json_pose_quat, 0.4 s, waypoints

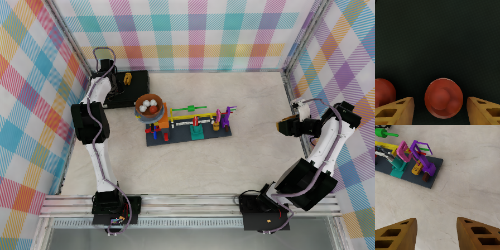R 256 -355 241, 54 54 -64, 51 -82 -25, 36. L 540 388 86, 42 25 -87, 50 -87 -1, 47. Camera -163 1 960, 50 1 -87, -1 -100 -1
{"right": {"position": [0.256, -0.355, 0.241], "rotation": [0.224, -0.885, -0.199, -0.358], "gripper": 0.036}, "left": {"position": [0.540, 0.388, 0.086], "rotation": [0.068, -0.936, -0.248, -0.242], "gripper": 0.047}}

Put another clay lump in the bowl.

{"right": {"rotation": [0.225, -0.884, -0.199, -0.358]}, "left": {"position": [0.546, 0.389, 0.091], "rotation": [0.063, -0.935, -0.240, -0.251], "gripper": 0.048}}
